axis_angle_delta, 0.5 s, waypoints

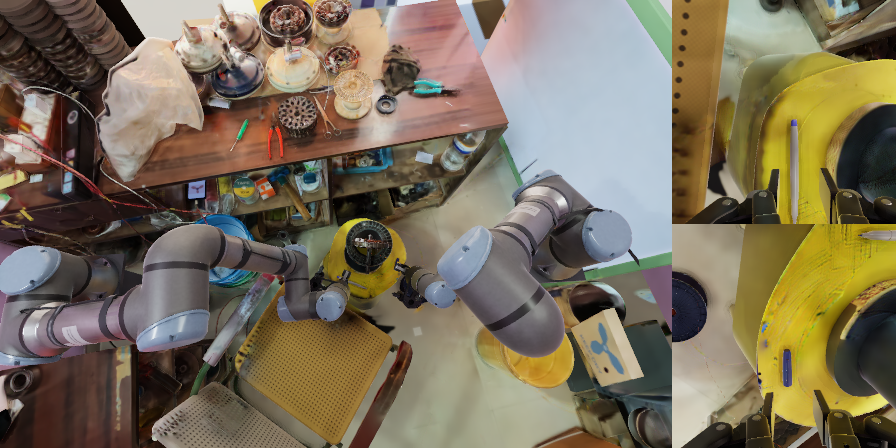R 33 -289 -239, 43 12 -89, 39 87 31, 34. L -14 -60 -239, 32 -16 -93, 83 -42 36, 34. Camera -178 -29 962, 31 -1 -95, -6 -100 0

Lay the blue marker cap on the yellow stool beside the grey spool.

right position: -0.2 0.0 0.3; rotation: 0.41 0.91 -0.12 0.3; gripper: 3.4
left position: -0.2 -0.1 0.5; rotation: -0.90 -0.43 0.05 0.2; gripper: 3.4
